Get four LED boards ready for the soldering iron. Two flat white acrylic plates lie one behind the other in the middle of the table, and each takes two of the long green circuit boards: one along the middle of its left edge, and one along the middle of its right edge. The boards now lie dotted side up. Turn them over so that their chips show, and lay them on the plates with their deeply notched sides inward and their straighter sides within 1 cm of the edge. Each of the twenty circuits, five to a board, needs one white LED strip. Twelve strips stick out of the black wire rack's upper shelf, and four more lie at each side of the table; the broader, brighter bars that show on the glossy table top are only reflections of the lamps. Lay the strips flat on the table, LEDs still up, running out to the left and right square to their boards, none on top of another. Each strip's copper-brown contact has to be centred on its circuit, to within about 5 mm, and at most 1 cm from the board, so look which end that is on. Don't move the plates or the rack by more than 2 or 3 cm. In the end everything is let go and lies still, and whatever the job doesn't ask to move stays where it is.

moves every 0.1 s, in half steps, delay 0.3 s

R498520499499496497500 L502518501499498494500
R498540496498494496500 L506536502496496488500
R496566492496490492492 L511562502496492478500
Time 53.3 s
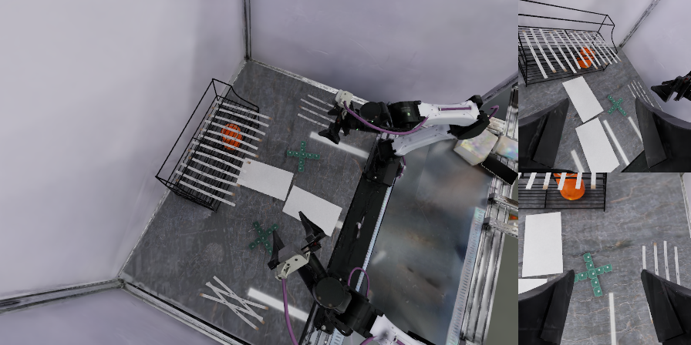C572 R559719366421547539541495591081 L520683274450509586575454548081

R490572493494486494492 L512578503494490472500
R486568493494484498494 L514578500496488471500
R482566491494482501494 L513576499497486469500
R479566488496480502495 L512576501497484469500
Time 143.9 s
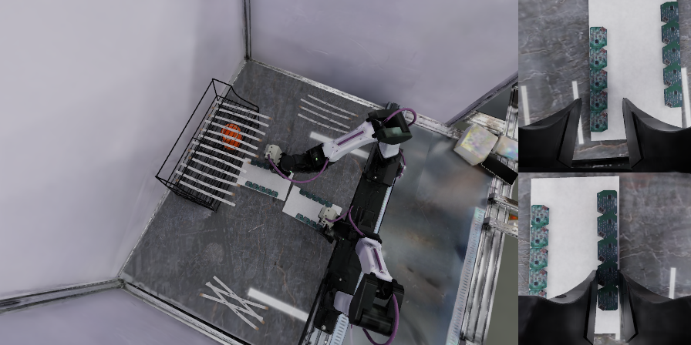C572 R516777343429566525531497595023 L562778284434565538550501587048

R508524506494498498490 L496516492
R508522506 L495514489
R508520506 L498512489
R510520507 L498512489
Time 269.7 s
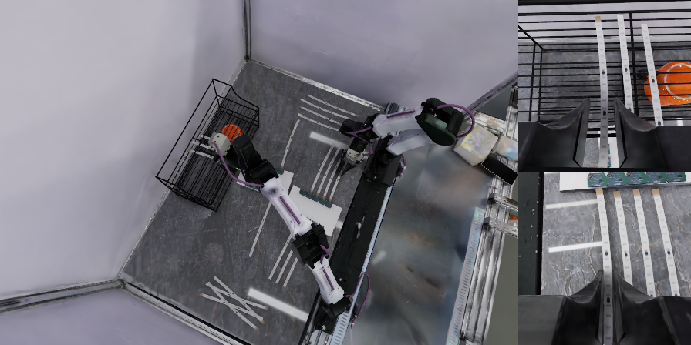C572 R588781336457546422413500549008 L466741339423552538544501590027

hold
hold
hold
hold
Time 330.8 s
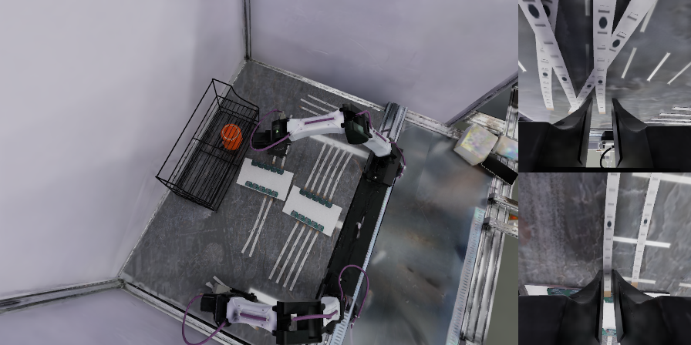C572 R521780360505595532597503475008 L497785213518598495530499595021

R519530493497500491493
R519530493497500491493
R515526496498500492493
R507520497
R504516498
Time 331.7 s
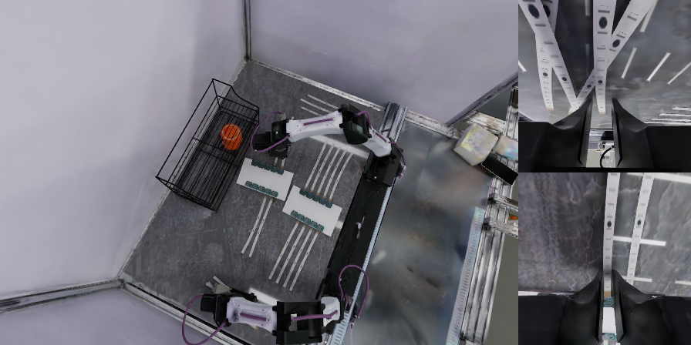C572 R523782359508595530597500475008 L497785213518598495530499595021

hold
hold
R500500500500500500514 L500502500500500500478
R500500500500500500512 L498502499500500500478
R500500500500500500510 L497500498500500500487
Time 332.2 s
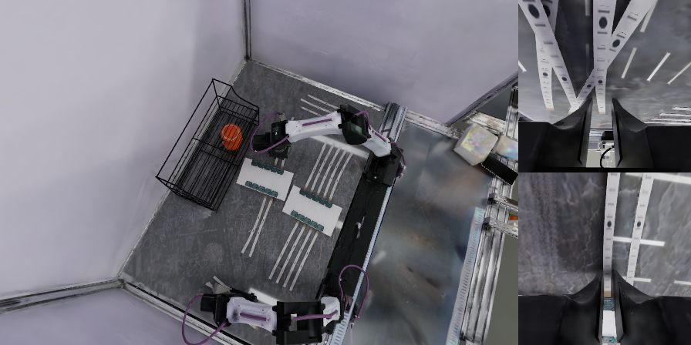C572 R524783359509595530597499475008 L497785213518598495530499595021

L495500497499500502492
L497500498499500502492
L496500499500502500492
R500498500 L497500498
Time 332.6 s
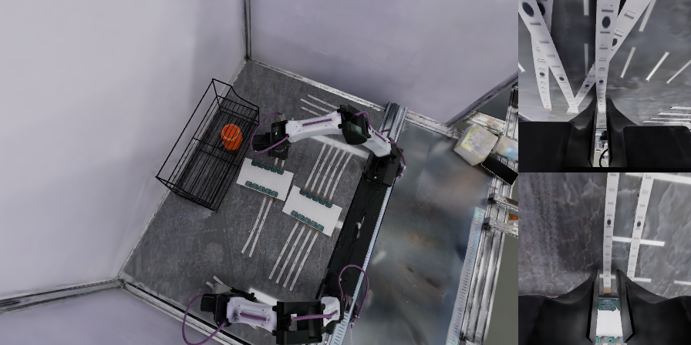C572 R524783359509595530597499475019 L497786213519598496530498595008

R500494500 L495500497
R500478500 L495500497
R500460500 L496500499
R518450512500488500500 L496488499
R534440525499478502500 L496476499
R556446542501464503500 L496458499499500502492
R564444555500456507500 L497440501
R542448559501460513500 L494434501499498502492
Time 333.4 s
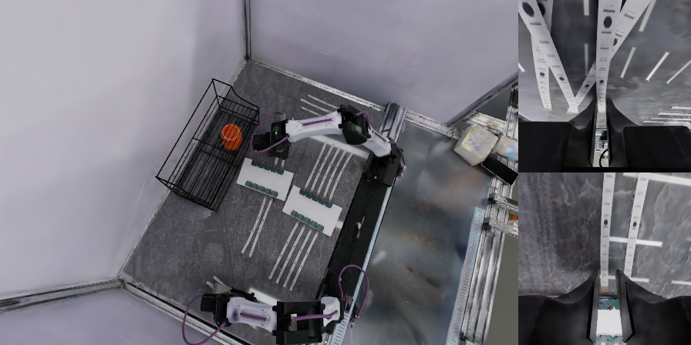C572 R525783359511595530597496477019 L497786213519598496530498595008

R535458562502458516500 L497428515498490503492
R534468561502454516500 L501426527498482506492
R535474552504458512500 L502430533500482507492
R535468559503456514500 L509440547499474509492
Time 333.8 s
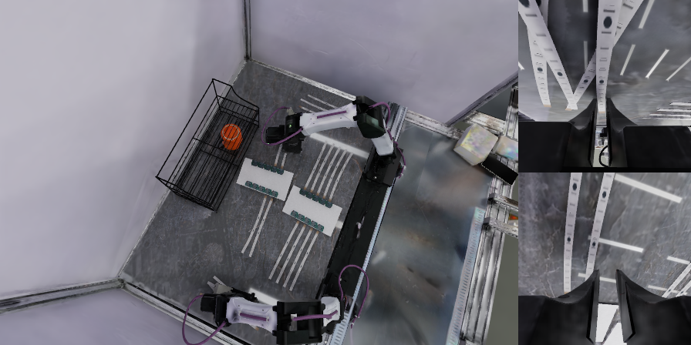C572 R538779365508595529600493493019 L498784213521598496529498596008

R532466560503452517500 L516450559500464507492
R532470553503456514500 L517458557501464506492
R535470555503454514500 L529466565502460504492
R537470556503450514500 L534470568501456503492
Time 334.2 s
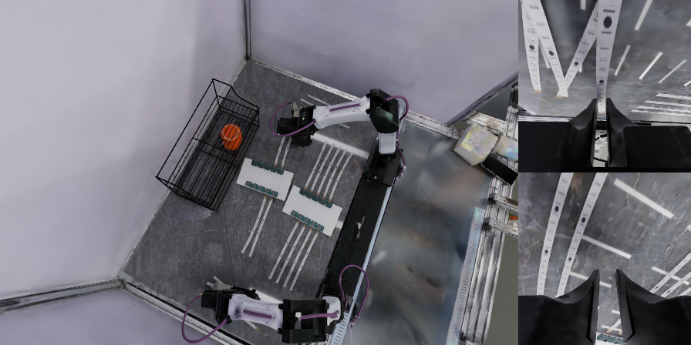C572 R547779371502596530599494512019 L499780217520598496521500598008

R532474550503456514500 L531472562502460504492
R538472554503454514500 L527470568503456507492
R537472556503450514500 L525472570503454507492
R534478549503454514500 L520472564503458507492
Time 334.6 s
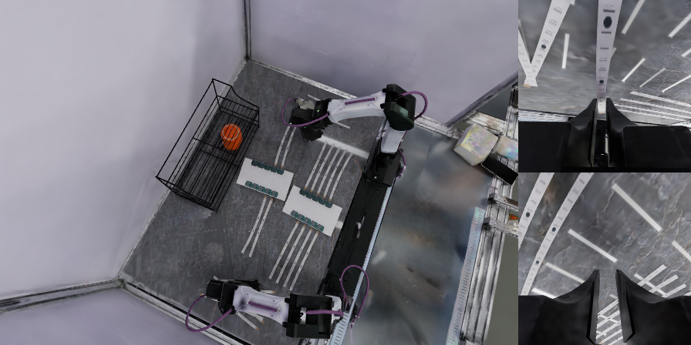C572 R558778378497596528595494531019 L504779225521598498505501600008

R537476553503452514500 L521474569503456507492
R538476554503448514500 L522474572503452507492
R533478548504454512500 L518476563503458507492
R539476553506452513500 L519474568503456507492
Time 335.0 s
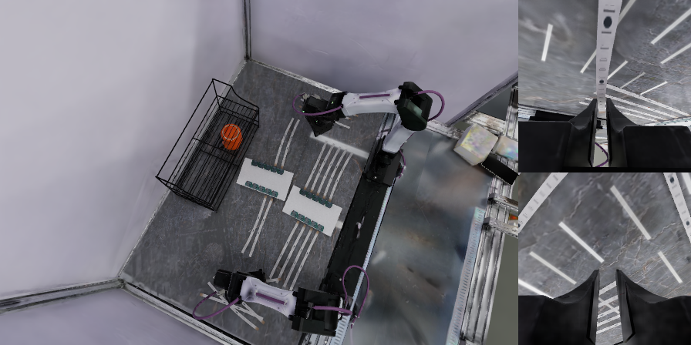C572 R567777385491596525588496548019 L509779234521598500487503599008

R541478554506446513500 L519476573504452508492
R536480551506452513500 L517476564503456507492
R541480554506450513500 L521474569503456507492
R541482554506446513500 L517474572504452508492
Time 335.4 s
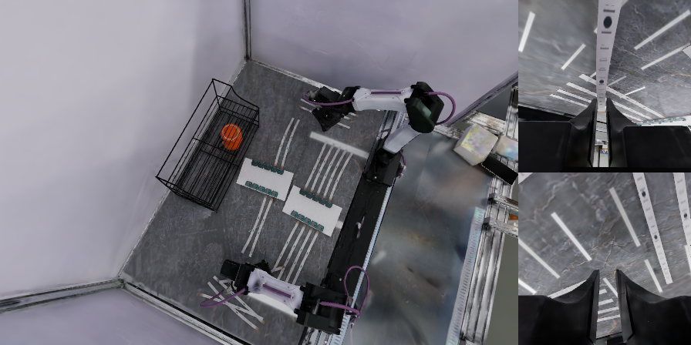C572 R576776391485597521577498564019 L513779242520598502470504595008

R537482549506452513500 L517476564503458507492
R542490552508450513504 L519476568506456506492
R544498549507444512500 L518476570506452506492
R542502545507450512500 L517478564504456505492
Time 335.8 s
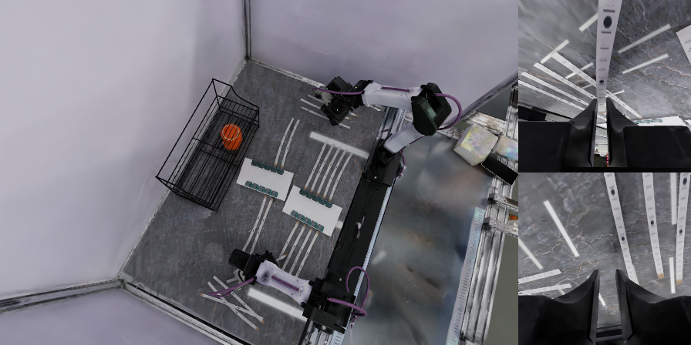C572 R585776398480597516564500577019 L518779251517598505453504588008

R535502545507452512500 L522476572504452505492
R524506536507456512500 L519476575504450505492
R515506527505464511500 L515476563504456505492
R505502518503476509500 L512476558507458504492
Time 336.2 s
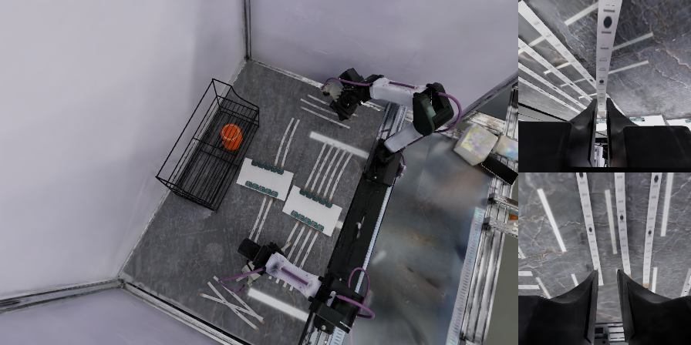C572 R594777405476596512549501587022 L523780260515599507438504578008

R494496513503484509500 L507476550506460506492
R489494509503490509500 L509476547505464503492
R492494509503494509500 L510474546505470503492
R492494509503496507500 L505474539505474503492
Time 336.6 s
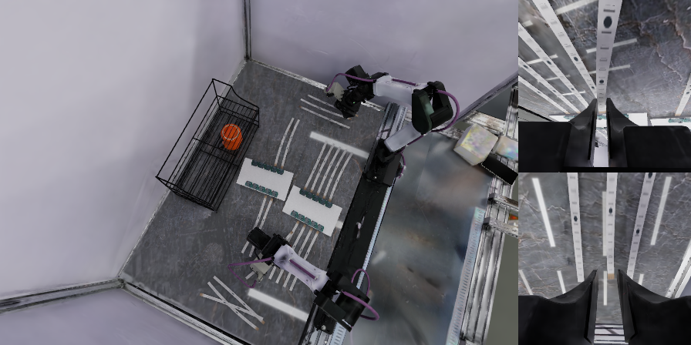C572 R598779408473596509536501593022 L526780268512599508425504565008

R492494509503498507500 L501476527505480503492
R492494509503498507500 L501476524505484503492
R493494510503500507500 L500476522505486503492
R494494508 L503474524505486503492
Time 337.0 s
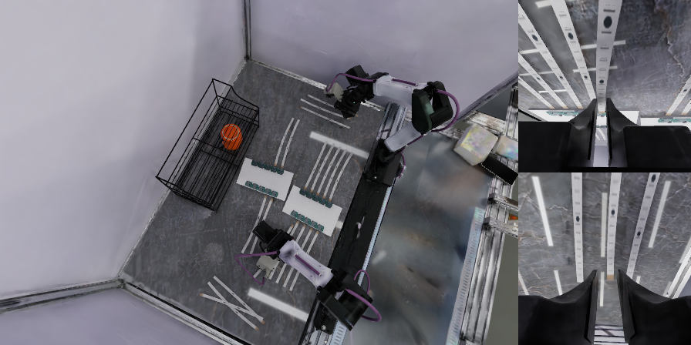C572 R598779408472596508533502594022 L529780273510599509417503556008

R496496507 L505476525504486505492
R497496505 L504476522504488505492
R498496503 L502476518504490505492
L498474511505492503492
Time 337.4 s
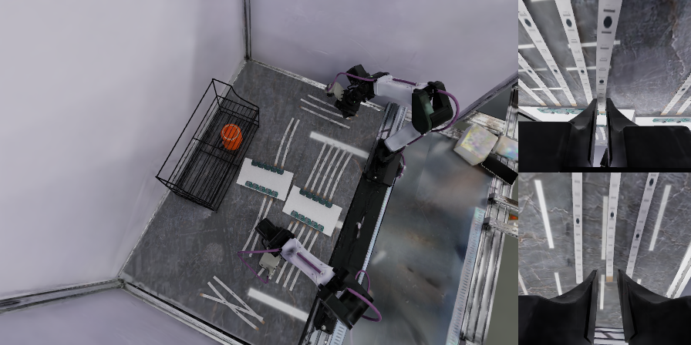C572 R597778408470595508533502594022 L529780276510599510414503550008

L497474508505494503492
L496474507505498503492
L496474507
L497476505
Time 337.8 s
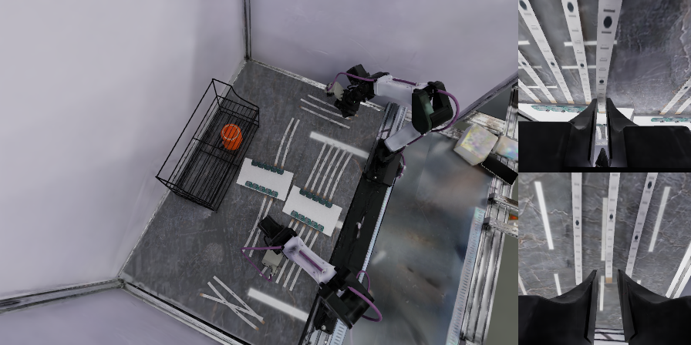C572 R597778409469595509533502594022 L530781277509599511412503547008

L498482503
L499490502
L498494503
L497494505
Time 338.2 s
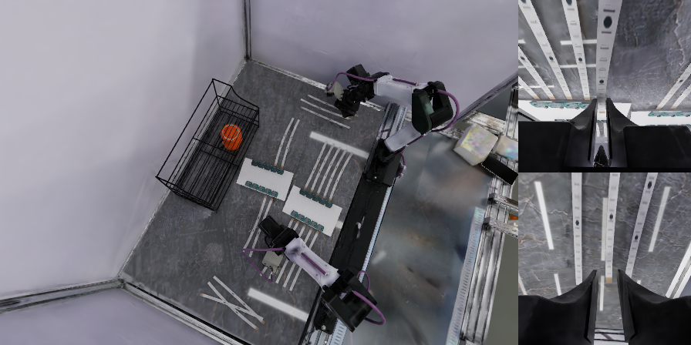C572 R597778409469595509533502594022 L530778278507599513411501546008

L496494507
L497498505
hold
hold
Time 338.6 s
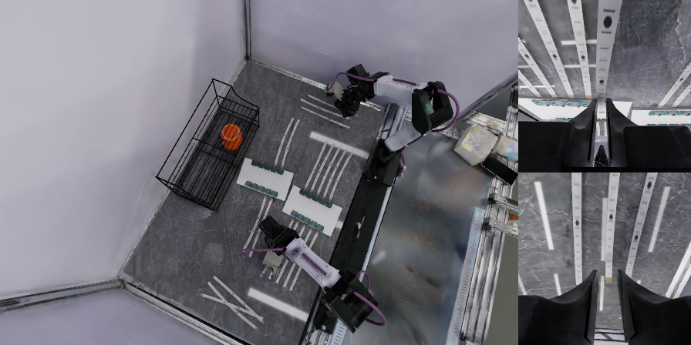C572 R597778409469595509533502594022 L530778278508599512411501546008

hold
R502514501 L498512499503498499492
R502524501 L497520498505494496492
R504534501 L495526497507494497492
R506534494 L499528494505494496492
R508538491 L504534491502494494492
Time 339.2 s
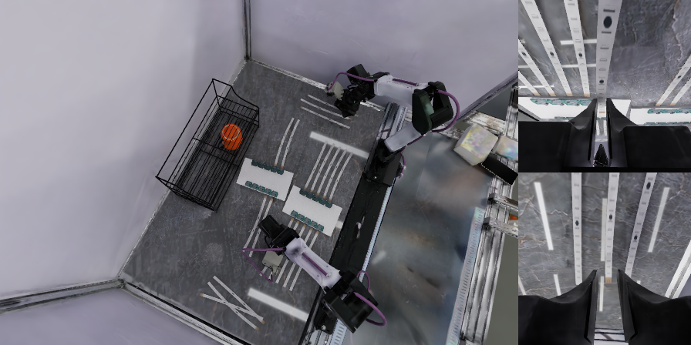C572 R597778409469595510533501594022 L530777278507599513411500546008

R508536491495500497500 L504536491500496493492
R508540491495500497500 L506540492499496494492
R509536489493500496500 L505536489499496494492
R509534489493500496500 L508534491499496494492
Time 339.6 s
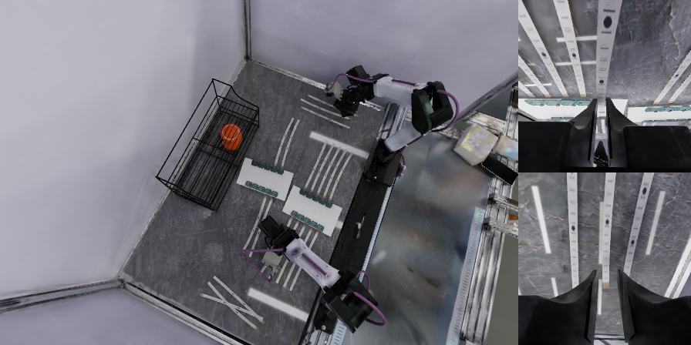C572 R596779410468594512533500594022 L529778279506599516411498546008

R508532491493500496500 L509532497499496494492
R509530489495500497500 L511530498497496493492
R511528488493500496500 L513530494497496493492
R512526486493500496500 L513526492497498493492
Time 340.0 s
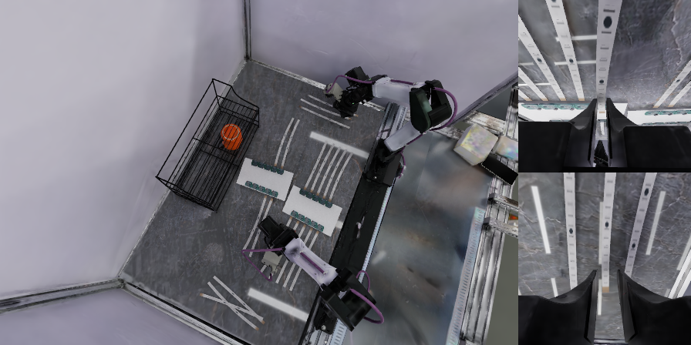C572 R596782410468594512533500594022 L529780280506598517411498545008

R511522488493500496500 L513522492
R511522488493500496500 L516522491497500493492
R511522488493500496500 L516522491497500493492
R509520489495500497500 L516522491497500493492
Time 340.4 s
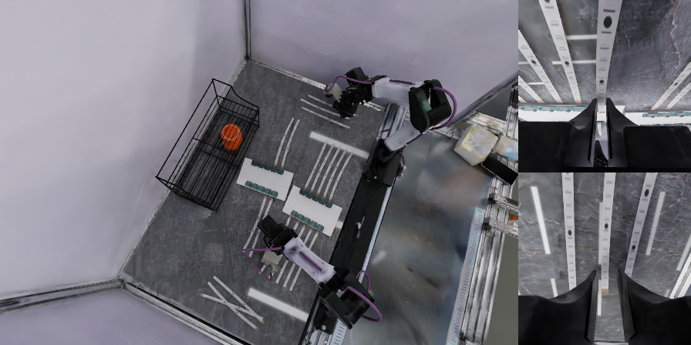C572 R596782410468594512533500594022 L528781280506598517410498544008

R507514493 L514520490
R504506498 L509512494
R504504498 L503504499
R503504499
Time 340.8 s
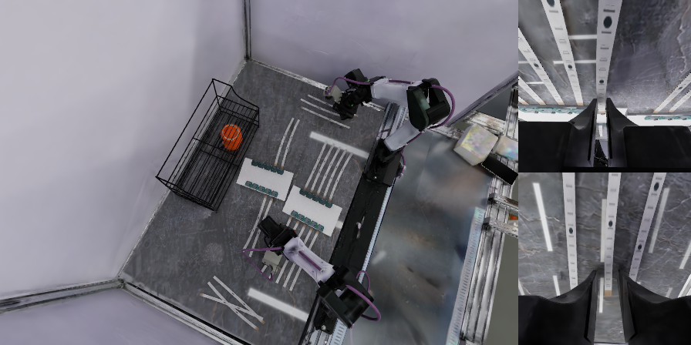C572 R597784409469595509533501594022 L529783280508598516410500544008

R503504499
R504504498
R503504499
R504504498
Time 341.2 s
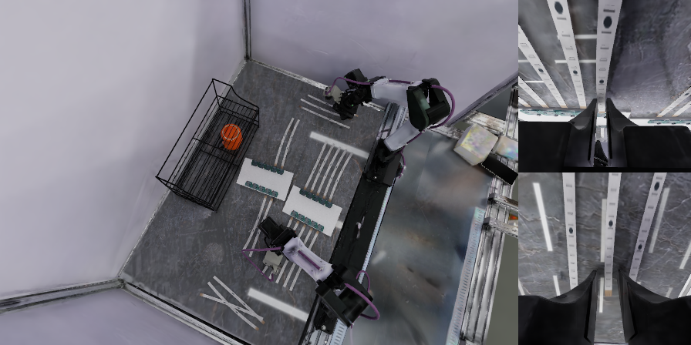C572 R597785409469595509533502594022 L530784279509598516410501544008

R503504499
R504504498
R503504499
R504506498
R504508498
R503508499
R504508498
R503508499
R503508499
R503508499
R504508498
R503508499
R503508499
R504508498
R504508498
R504508498
R504508498
R503508499
R504508498500500500477 L500500500499500502514
R504508498500500500477 L500500500499500502511
R503508495498500499486 L499500497499500502510
R503508492497500498493
R503508492497500498493
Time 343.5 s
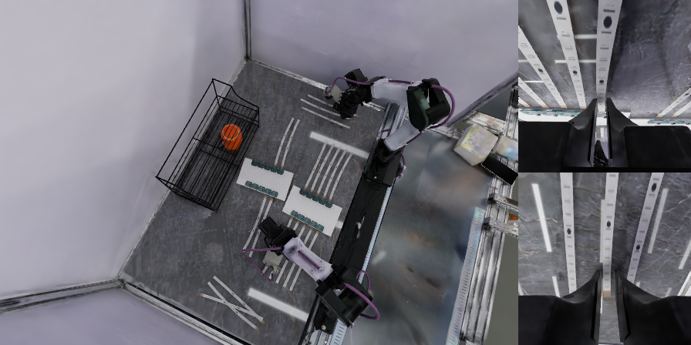C572 R597785410469594510533501594011 L530784280509598516410501544014

R503508492497500498493
R504508493 L498496499
R504508493 L498494499
R503508492 L498480499
R503508492 L497466501
R503496492 L482452491501506506500
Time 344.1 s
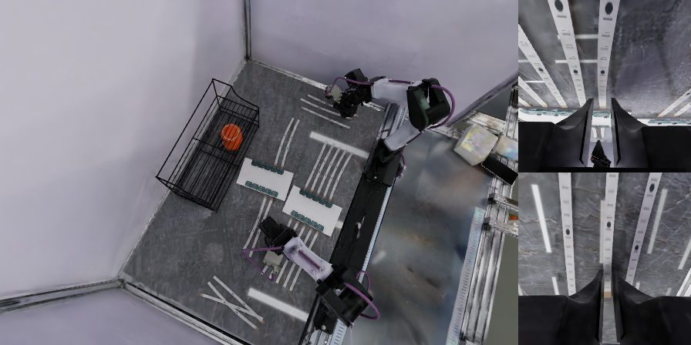C572 R597785410469594511533500594008 L530784280509598516410501544019

R503482492 L462438484503514509500
R501462491 L438446470503528517500
R498444489497502498493 L421460452499538519500
R493438493 L433478453498538518500
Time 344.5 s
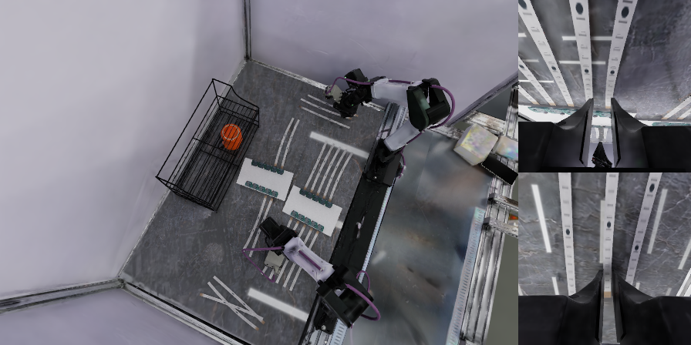C572 R597785410469594511533500594008 L532782278511598513410504544019

R472438488502512501493 L435486449495544518500
R456444480504522501493 L434494448493548517500
R453454476503524499493 L437496453494544516500
R441460473504532501493 L431494449495542518500
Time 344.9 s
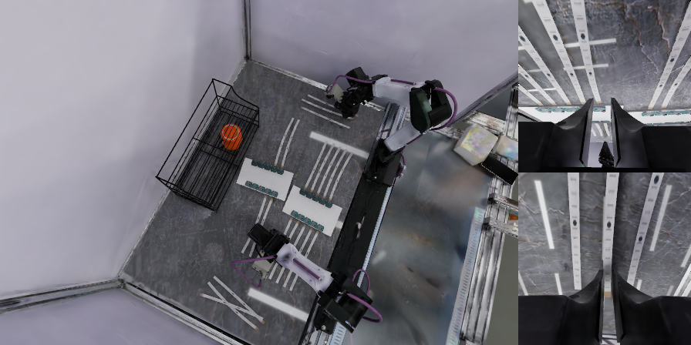C572 R598781408470595508534502594008 L522777272506599513416498554019

R432466472506542502493 L432494450495546518500
R428470471506544502493 L433492453495544518500
R420470473508550506493 L425494450494544520500
R416470478510554507493 L425494447494546520500
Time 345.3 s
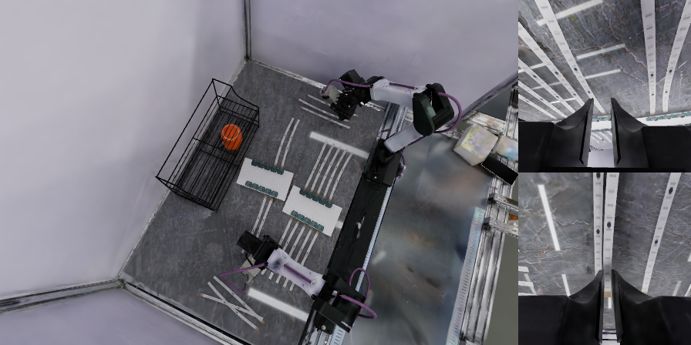C572 R592778402472596509541503591008 L514777265503599510426496567019

R416470482512552508493 L428494449494544520500
R411472479510554507493 L424494449494544520500
R412478477511556505493 L420494447493546522500
R416478478509554504493 L420492451494544523500
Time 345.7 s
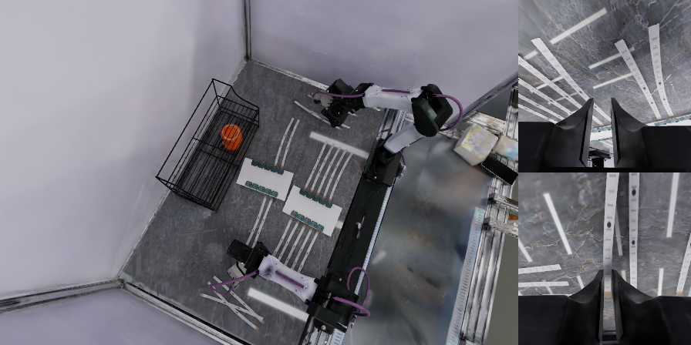C572 R582778394476596513555502584008 L506777258499600508439493579019

R417478473509554504493 L416492449494544523500
R418478472509558504493 L412492448493546524500
R424478473509554504493 L414492452494544523500
R423480468509554504493 L409492449495544526500
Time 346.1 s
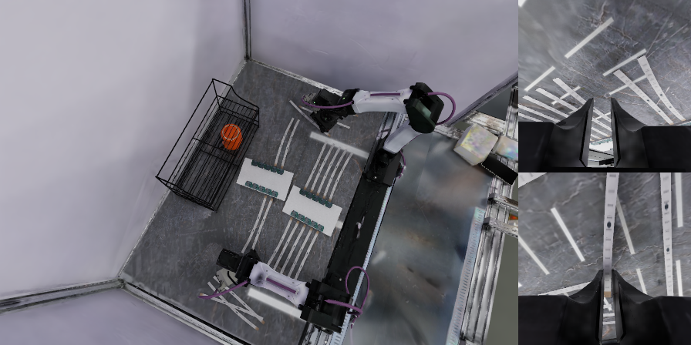C572 R570778388479596519570501572008 L498778251496600506454493588019

R424480466508556503493 L407492448495544526500
R427480468509552501493 L411492450495542526500
R427480465509552501493 L406492449495544526500
R431482463510552499493 L406492447494546527500
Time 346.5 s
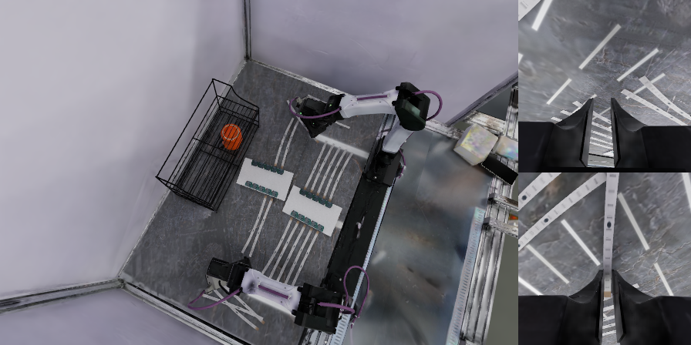C572 R559778382483596524583500556008 L490778244491599506470492595019

R437480465510550499493 L408490450495544526500
R435480461510550499493 L406488447494544527500
R437482461510552499493 L403488447494544527500
R440480464510550499493 L407488452497542527500
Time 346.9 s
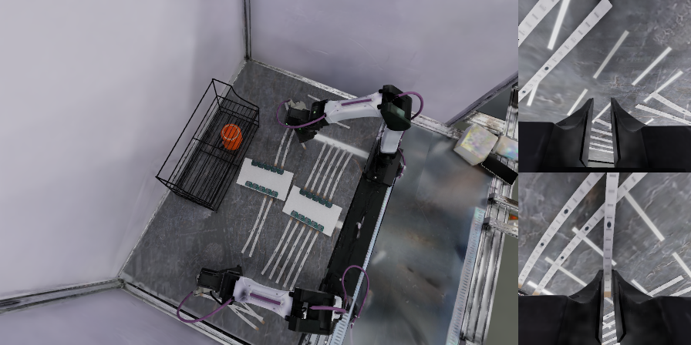C572 R546778375489596527593500538008 L481778236486599506488492599019

R442482461511550498493 L406488449497544527500
R443482459512550496493 L405488448497544527500
R448482463512546496493 L407486455497544527500
R453482462511544495493 L416486463498538525500
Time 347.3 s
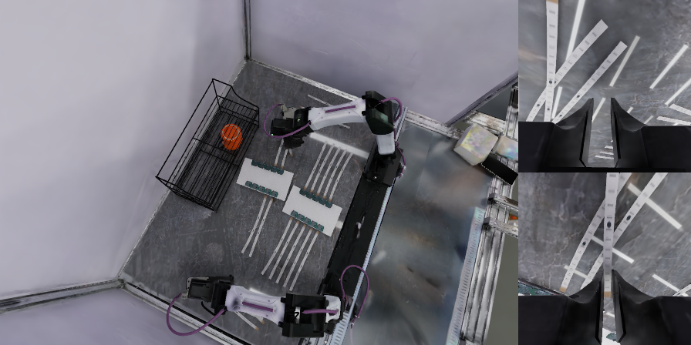C572 R534778368494595529598501518008 L472779229481598506505495600019

R466482468512540493493 L431486473500530522500
R472480474512538493493 L440486482501524520500
R483480479512532493493 L445484485502520518500
R493480481510526492493 L448484487502516518500
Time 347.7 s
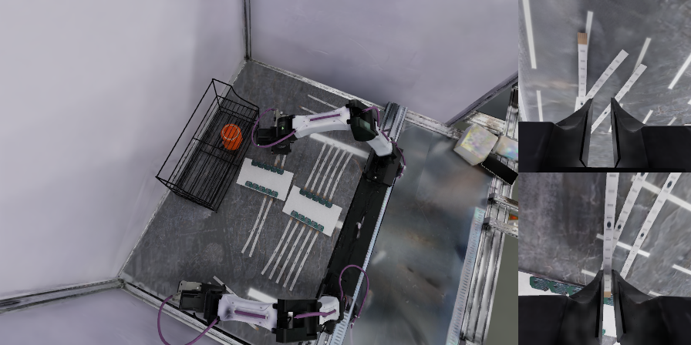C572 R523778361499595530600501499008 L464779222477597507521498598019

R500480486510520492493 L452484492502512518500
R501480488510516492493 L458484494503510517500
R502482487510514492493 L459486497503508517500
R502482487509512494493 L460486495503506514500
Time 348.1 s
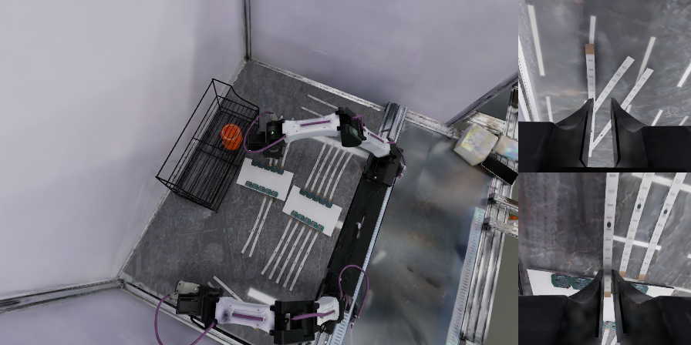C572 R516778357504595530599501485008 L461779220476597508528499596019

R504482486509512494493 L462486496503506514500
R504482486509510494493 L465486496503504514500
R505482489509508494493 L477490499503502509500
R511484491509506494493 L488494499
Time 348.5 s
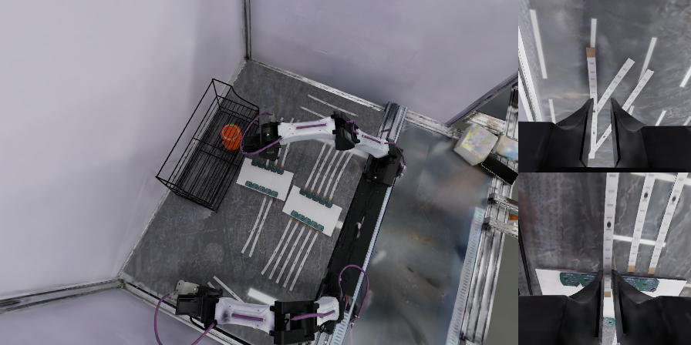C572 R513778356506595531598501478008 L460779220474596509530499595019

R519484493507504493493 L494496501
R518482495509502494493
R515482496508500496493
R513482494508500496493
